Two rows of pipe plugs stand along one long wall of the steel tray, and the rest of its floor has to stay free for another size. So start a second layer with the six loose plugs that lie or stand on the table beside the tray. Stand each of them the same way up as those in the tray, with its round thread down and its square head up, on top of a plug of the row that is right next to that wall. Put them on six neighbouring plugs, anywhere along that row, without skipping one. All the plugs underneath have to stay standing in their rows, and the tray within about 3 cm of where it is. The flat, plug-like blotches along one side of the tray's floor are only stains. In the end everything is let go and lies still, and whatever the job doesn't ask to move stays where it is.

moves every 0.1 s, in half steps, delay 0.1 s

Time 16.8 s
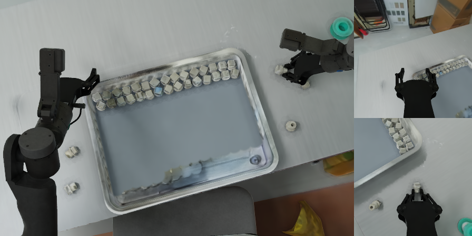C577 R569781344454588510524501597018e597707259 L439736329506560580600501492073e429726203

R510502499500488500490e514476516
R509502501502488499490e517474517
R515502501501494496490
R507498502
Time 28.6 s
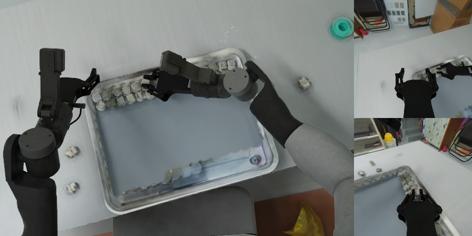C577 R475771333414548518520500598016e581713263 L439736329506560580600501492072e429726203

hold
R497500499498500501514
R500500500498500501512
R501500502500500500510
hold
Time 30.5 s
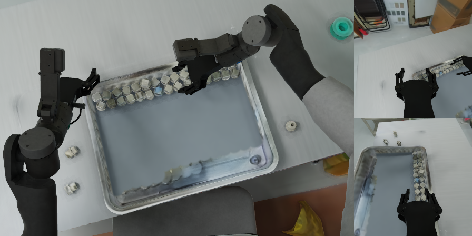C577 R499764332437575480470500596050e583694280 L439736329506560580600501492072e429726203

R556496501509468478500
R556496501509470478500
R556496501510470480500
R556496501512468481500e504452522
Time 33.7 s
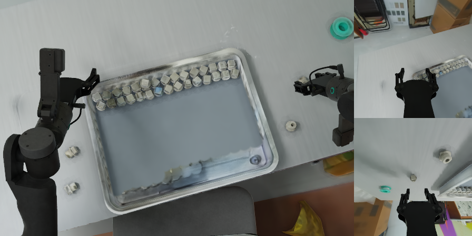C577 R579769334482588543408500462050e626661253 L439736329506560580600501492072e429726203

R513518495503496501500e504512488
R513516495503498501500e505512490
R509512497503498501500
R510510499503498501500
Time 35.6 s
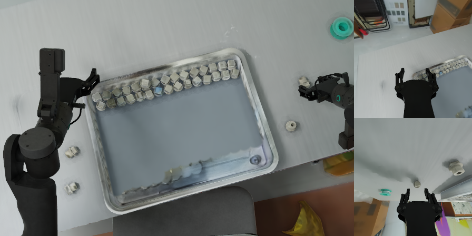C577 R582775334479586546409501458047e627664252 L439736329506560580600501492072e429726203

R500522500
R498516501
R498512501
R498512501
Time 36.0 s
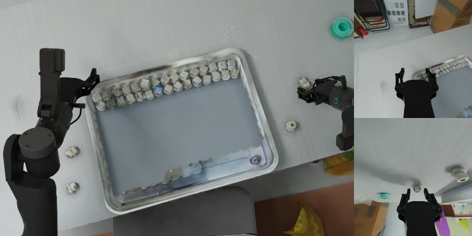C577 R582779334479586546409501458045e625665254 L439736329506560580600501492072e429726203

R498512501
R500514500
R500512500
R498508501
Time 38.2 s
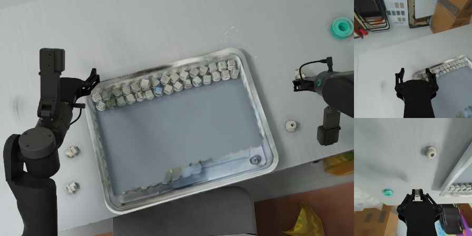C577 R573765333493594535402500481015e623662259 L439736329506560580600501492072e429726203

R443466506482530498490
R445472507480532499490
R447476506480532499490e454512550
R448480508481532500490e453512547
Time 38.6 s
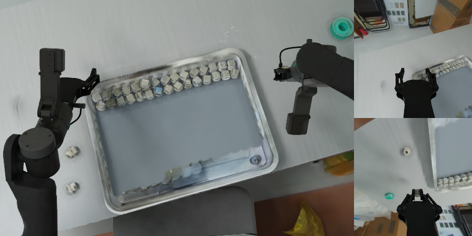C577 R561758334502598519400501507015e614662272 L439736329506560580600501492072e429726203

R446488502480532503490
R448490504480532505490
R447490506480532505490
R448492504481534507490
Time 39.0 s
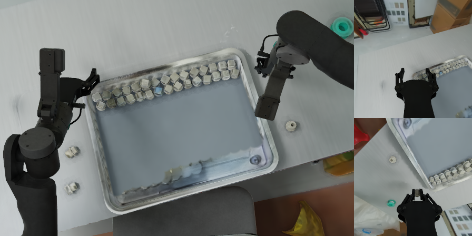C577 R550755334501600503405500530015e604663280 L439736329506560580600501492072e429726203

R448496502481534507490e451488535
R449498501481534507490e451484530
R453496506483532506490
R455500504483532511490
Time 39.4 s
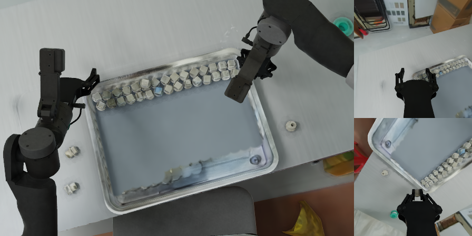C577 R539754334494599490415500552015e595663286 L439736329506560580600501492072e429726203

R449502501481534513490
R449504501483534512490e467500514
R447504500484534514490e469496513
R455504504485532512490
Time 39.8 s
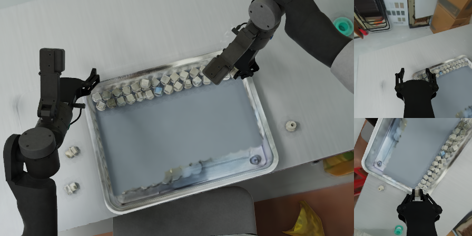C577 R529754333482597481428500569015e589665288 L439736329506560580600501492072e429726203

R453506504486532514490
R447508500487532517490
R446508498487534517490
R446508498488534519490
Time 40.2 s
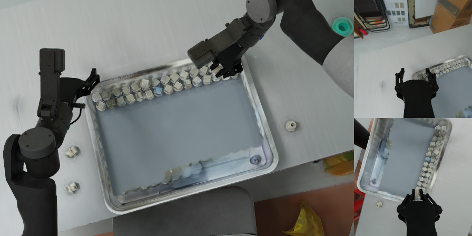C577 R517755334464591479449500586015e586668289 L439736329506560580600501492072e429726203

R446510498490532519490e502518495
R449512499492532518490e506518494
R452514496492532518490
R449516495492534520490
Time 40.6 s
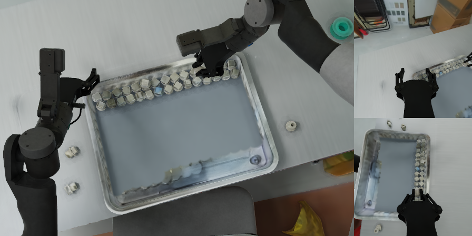C577 R505756335448584484471500596015e587673288 L439736329506560580600501492072e429726203

R449514495493532522490
R447514494495532523490
R447518495495532521490
R450520492497530520490
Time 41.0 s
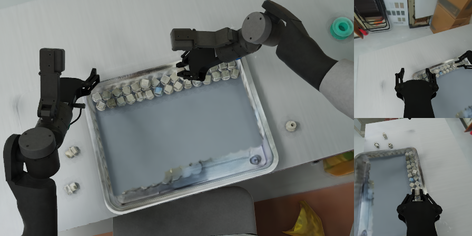C577 R496758336434575495492499600015e590679285 L439736329506560580600501492072e429726203

R457518494498528518490
R469516490498520513490
R476516492500512511490e501536480
R481518494499510509490e498534484
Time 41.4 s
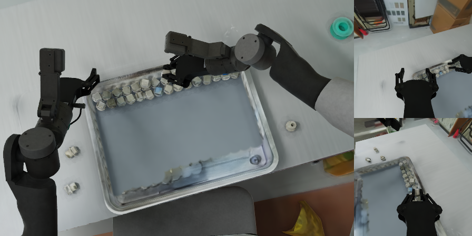C577 R487762336426567508510499599015e591687281 L439736329506560580600501492072e429726203

R483518495498510507490
R486514497499508504490
R490512495499506504490
R489510493499504504490
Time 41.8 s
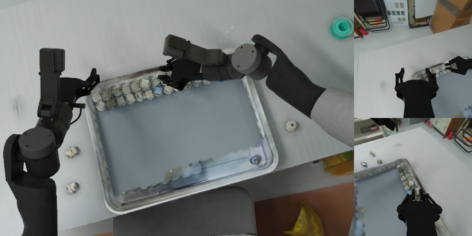C577 R485764336424564513517500599015e590691279 L439736329506560580600501492072e429726203

R487510494499504504490
R488510496499504504490
R490510497499504503490
R495508498
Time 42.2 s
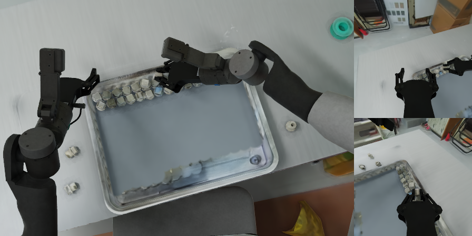C577 R483766336423562515519500598015e590693278 L439736329506560580600501492072e429726203

R497504497
R499504496
R499502496
R499502496
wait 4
R497506499
R497510499
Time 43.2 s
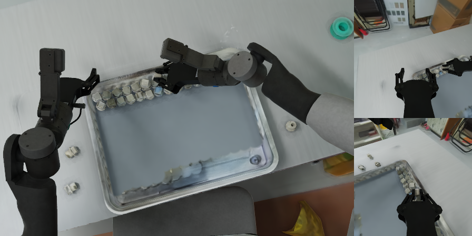C577 R483767335423562515520501598015e589693278 L439736329506560580600501492072e429726203

R497512499
R497514499
R498510501
R500512500
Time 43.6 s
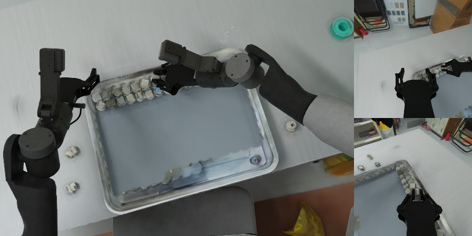C577 R481768335423562515520501598015e588694278 L439736329506560580600501492072e429726203

R500512500
R499510498
R500506500
R503504501
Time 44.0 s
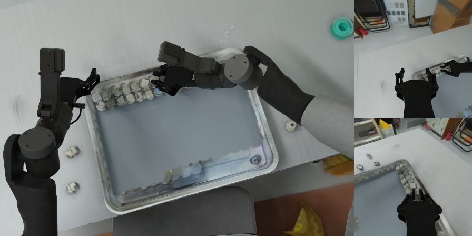C577 R481770335423562515520501598015e587695278 L439736329506560580600501492072e429726203

R503504501
R503504501
R503502501
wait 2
R503502501500500500514
R502502499500500500513
R502502499500500500511
hold
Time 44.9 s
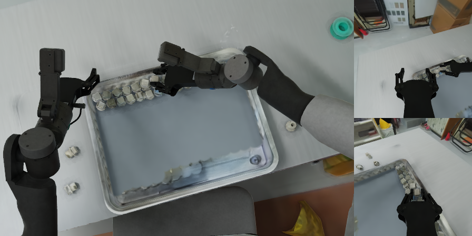C577 R481770335423562515520501598027e588695278 L439736329506560580600501492072e429726203

hold
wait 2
R512482498501500496500
R523466494499500490500
R541458490498496482523
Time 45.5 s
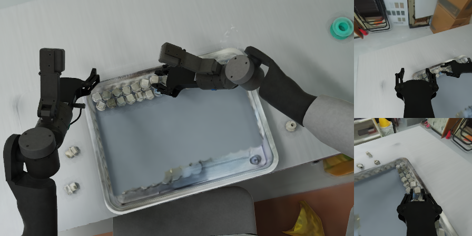C577 R484768334426565515520501598027e590692278 L439736329506560580600501492072e429726203

R553460483496494476523
R552468486496494478516
R552474484498494477500
R561480480497494473500e527470497
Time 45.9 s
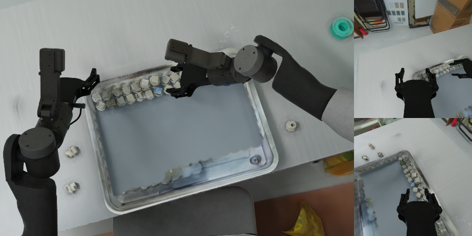C577 R495763330437577510517501599050e597685278 L439736329506560580600501492072e429726203

R555482482498494477500e522476496
R552482486498494477500
R562484482496494472500
R556486484498496475500
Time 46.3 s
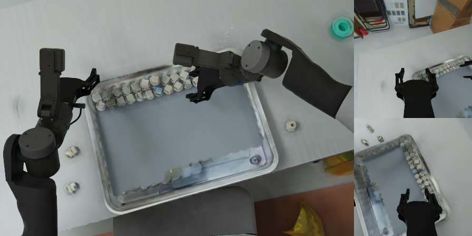C577 R506761327450587506514501599050e601680278 L439736329506560580600501492072e429726203

R556488484499494475500
R565492479498492471500
R553490483498494477500e511478500
R556492484498496477500e508480499
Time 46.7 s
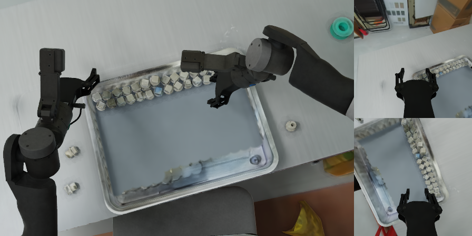C577 R519759323468595503510501600050e603673279 L439736329506560580600501492072e429726203

R563494480499494473500
R556496484499494475500
R555496482499494475500
R565498481498494471500
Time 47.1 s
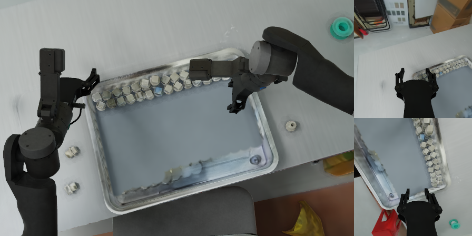C577 R532759319487599500506501600050e604667279 L439736329506560580600501492072e429726203

R557496482499496475500
R558496484499496475500
R565498479499494473500
R556498484499494475500
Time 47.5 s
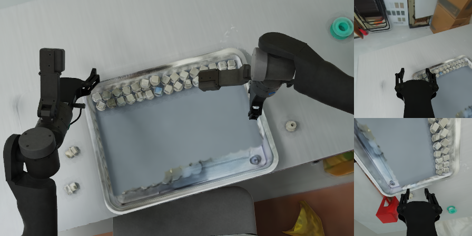C577 R544758316504600499504501600050e604663280 L439736329506560580600501492072e429726203

R555500480499494475500
R563502480500492470500
R556502480499494475500
R552514484500494477500
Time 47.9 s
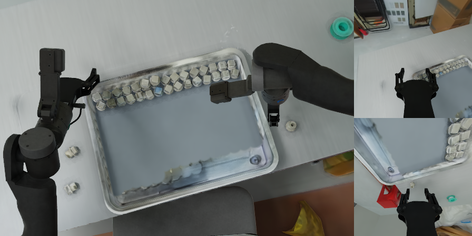C577 R558759311525597499500501600050e602657282 L439736329506560580600501492072e429726203

R556526484501494474500
R555530480501494474500
R531520487501496485500
R520520497501498491500
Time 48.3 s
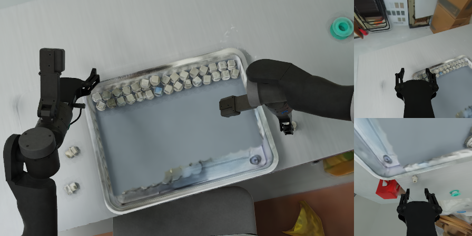C577 R567764308539592501497501600050e599656284 L439736329506560580600501492072e429726203

R515526499500498494500
R515530495500498494500
R511526496
R507520495499500496500
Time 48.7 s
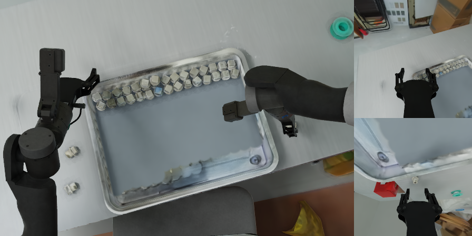C577 R570769308542591502495500600050e596657285 L439736329506560580600501492072e429726203

R505516496
R504514499501500496500
R506512498
R506508500
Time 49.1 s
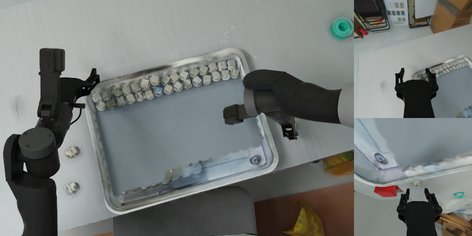C577 R570772307544590501496501600050e595659286 L439736329506560580600501492072e429726203

R504508501
R506510498499500498500
R504506501
hold
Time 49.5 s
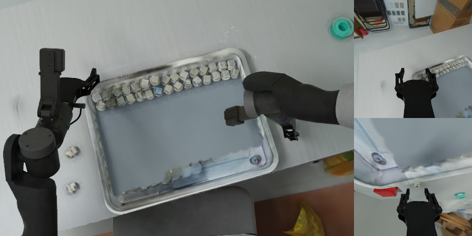C577 R572773307545589501496500600050e594659286 L439736329506560580600501492072e429726203

hold
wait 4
R500508500500500500495
R499516498500500500495
R497518499
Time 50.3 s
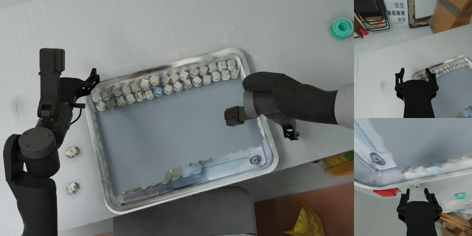C577 R572775307545589501496501600046e594660287 L439736329506560580600501492072e429726203

R496514501
R497508503
R499508503
R499510503
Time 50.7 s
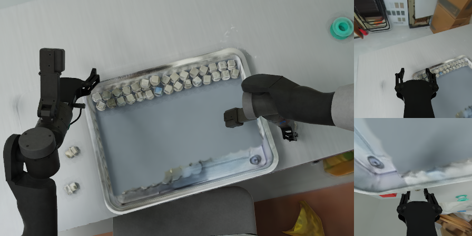C577 R572777307545589501496501600046e593662287 L439736329506560580600501492072e429726203

R498512501
R496508501
R496502501500498500460
R497500503502498499460
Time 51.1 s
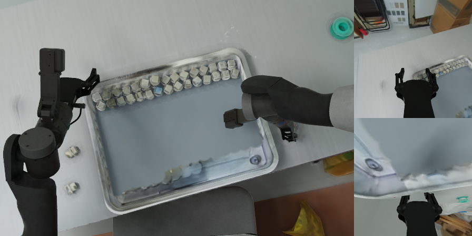C577 R572779307545589501495501600034e593664287 L439736329506560580600501492072e429726203

R499498503502500499467
R500498500500500500483
R497500499500500500483
R500500500500500500483
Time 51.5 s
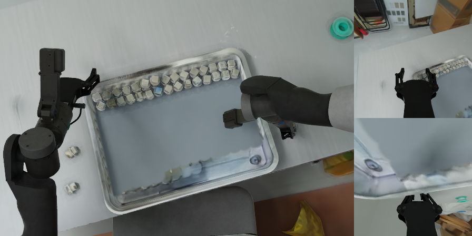C577 R572779307546589502495500600018e595663285 L439736329506560580600501492072e429726203

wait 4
R501494502500504517490
R501486504499506532490
R507484508499508539490
R503488509501508540490
R505492509501510538490
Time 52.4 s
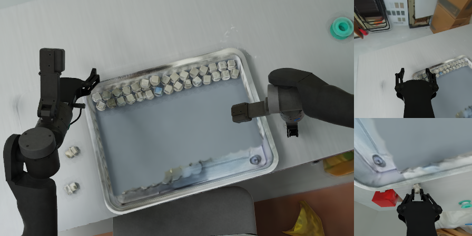C577 R572777308521598500499501600018e607660277 L439736329506560580600501492072e429726203

R505492507501508538490
R505494509501508540490e561506434
R509494507501510540490e555512434
R511498507501510538490
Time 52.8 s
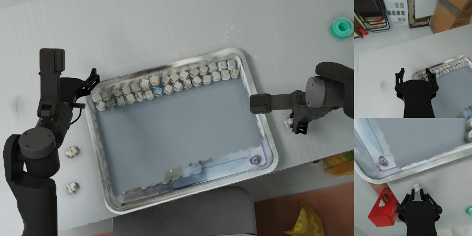C577 R571776309496600500502500600018e618660267 L439736329506560580600501492072e429726203

R509498507503510537490
R511500507503510537490
R513502506503510537490
R513504508503510537490
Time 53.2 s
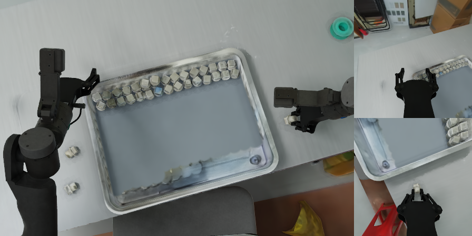C577 R571776310464593503508500600018e625662257 L439736329506560580600501492072e429726203

R513504506503510537490
R515506505504508535490
R517508505504508535490
R517512505505508537490
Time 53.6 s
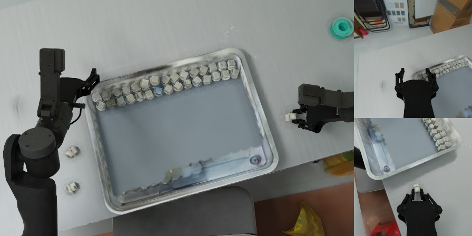C577 R572775312440579508513500599018e626666254 L439736329506560580600501492072e429726203

R515514505505508537490
R514518503504508535490e484556508
R512520504504508535490e477566508
R511522502503508527490
